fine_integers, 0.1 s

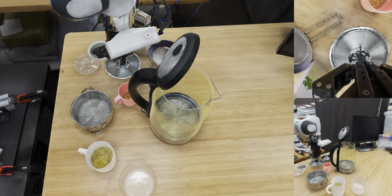R 502 178 64, -3 -2 -100, -92 -38 3, 4. Camera 554 -244 623, 3 45 -89, 100 -6 0
50168,17781,6360,25843,-17310,-212,375

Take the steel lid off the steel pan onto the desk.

48750,17840,4971,26343,-17438,-453,4
